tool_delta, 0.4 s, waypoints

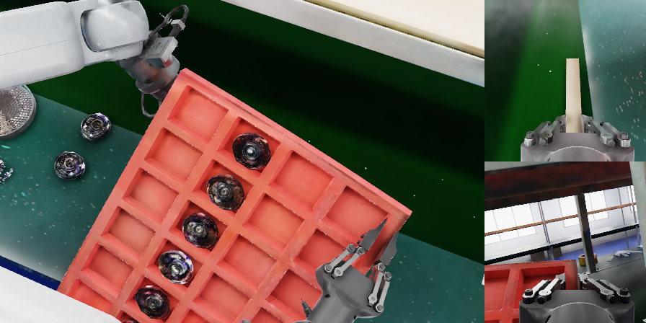R 192 782 292, 58 4 81, 79 20 -57, 19. L -28 966 515, 58 77 -26, -41 0 -91, 25. Camera 984, 0 90 45, 100 0 0

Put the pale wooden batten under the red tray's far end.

R500500500500500500481 L505501510500500500475
